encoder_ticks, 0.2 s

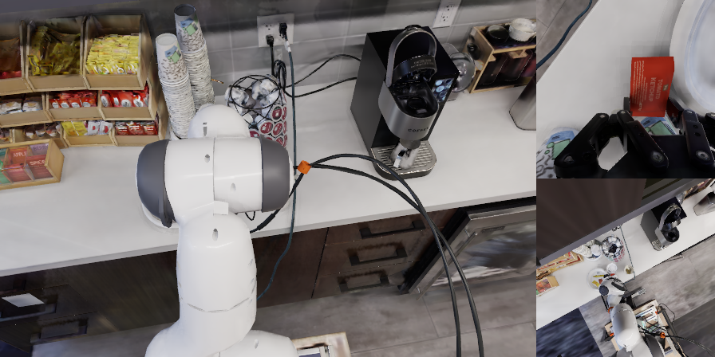R joints -10 22 6 -135 -46 165 82, 537 -6 36, 20 -14 -97, 68 73 3, 47. Camera -147 -64 1078, 58 -6 -81, -12 -99 -1
1938,2295,2120,507,1524,3930,2986,47

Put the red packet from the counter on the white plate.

1914,2235,2147,464,1562,3899,2943,7
